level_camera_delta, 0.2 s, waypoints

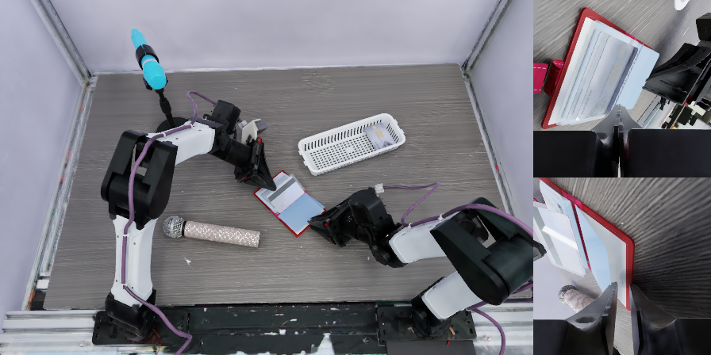R 96 945 405, -50 65 57, 43 76 -49, 11. L -9 911 493, 78 61 -10, 61 -79 -6, 0. Camera 960, -2 87 49, 100 2 0

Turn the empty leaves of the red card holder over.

R501502499498501498502 L491523502498500500500
